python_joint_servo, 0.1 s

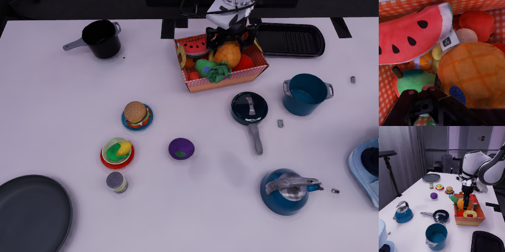R joints -3 20 1 -135 -1 156 -6, 507 -16 100, 0 0 -100, -8 100 0, 75. Camera 1074 -137 721, -45 0 -89, 1 100 0
arm.servo_j([-0.052, 0.352, 0.019, -2.362, -0.015, 2.727, -0.100])
arm.gripper.move(0.075)

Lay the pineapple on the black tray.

arm.servo_j([-0.046, 0.253, 0.028, -2.345, -0.010, 2.609, -0.090])
arm.gripper.move(0.035)
